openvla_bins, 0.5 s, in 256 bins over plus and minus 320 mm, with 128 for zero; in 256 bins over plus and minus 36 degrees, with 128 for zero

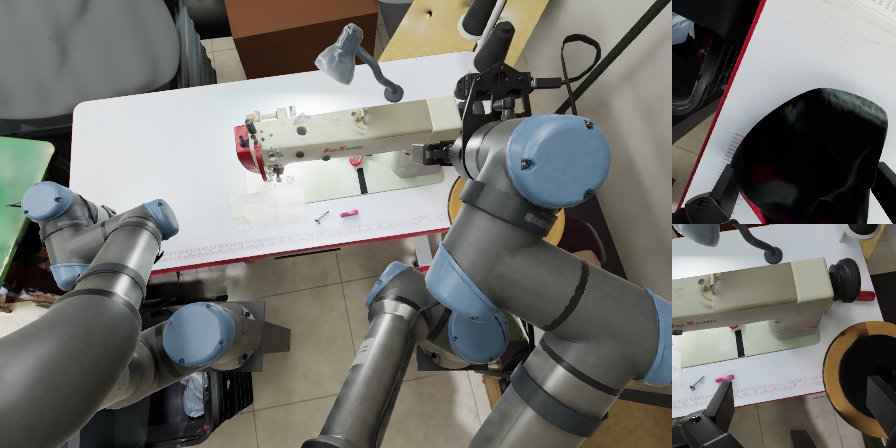R 186 -113 624, 2 -21 98, 100 -2 -2, 88. L -503 47 998, 2 29 96, -57 -79 24, 87. Camera 986, -1 -29 -96

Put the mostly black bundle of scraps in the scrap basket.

128 128 128 128 128 128 255 128 128 128 127 128 128 135
